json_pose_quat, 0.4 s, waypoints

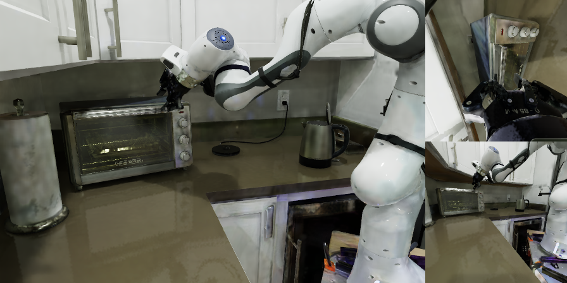R 680 -43 308, 77 -33 -55, -46 32 -83, 46. Camera 86 787 457, 43 -86 -27, -90 -44 0
{"arm": {"position": [0.680, -0.043, 0.308], "rotation": [0.283, -0.441, 0.762, -0.381], "gripper": 0.046}}

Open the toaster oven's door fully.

{"arm": {"position": [0.739, -0.071, 0.266], "rotation": [0.254, -0.422, 0.775, -0.396]}}
